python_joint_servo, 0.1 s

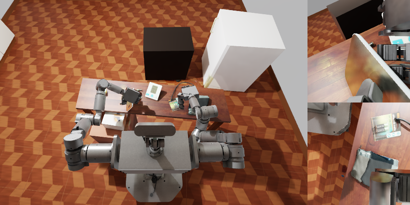R joints -73 113 -147 143 125 114 -4, 396 -231 219, -25 0 -97, -85 47 22, 122, tips -60 -29 152, -101 -167 146, -78 -189 143, -6 -90 64. L joints -133 -81 -83 60 -69 -102 -52, 502 175 99, 55 31 -77, 17 -95 -26, 12, tips -57 96 114, -57 117 114, -29 126 115, -11 105 33. Camera -151 7 1247, 46 -1 -89, -1 -100 0
right.servo_j([-1.269, 1.967, -2.572, 2.498, 2.190, 1.992, -0.062])
right.gripper.move(0.122)
right.move_thumb(-0.060, -0.029, 0.152)
right.move_index(-0.101, -0.167, 0.146)
right.move_middle(-0.078, -0.189, 0.143)
right.move_ring(-0.006, -0.090, 0.064)
left.servo_j([-2.320, -1.422, -1.446, 1.049, -1.197, -1.787, -0.905])
left.gripper.move(0.012)
left.move_thumb(-0.057, 0.096, 0.114)
left.move_index(-0.057, 0.117, 0.114)
left.move_middle(-0.029, 0.126, 0.115)
left.move_ring(-0.011, 0.105, 0.033)

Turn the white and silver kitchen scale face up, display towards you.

right.gripper.move(0.124)
right.move_thumb(-0.060, -0.030, 0.152)
right.move_index(-0.101, -0.167, 0.147)
right.move_middle(-0.077, -0.188, 0.143)
right.move_ring(-0.005, -0.090, 0.065)
left.servo_j([-2.308, -1.420, -1.446, 1.059, -1.198, -1.777, -0.905])
left.gripper.move(0.010)
left.move_thumb(-0.057, 0.095, 0.114)
left.move_index(-0.057, 0.116, 0.114)
left.move_middle(-0.028, 0.125, 0.115)
left.move_ring(-0.011, 0.105, 0.032)
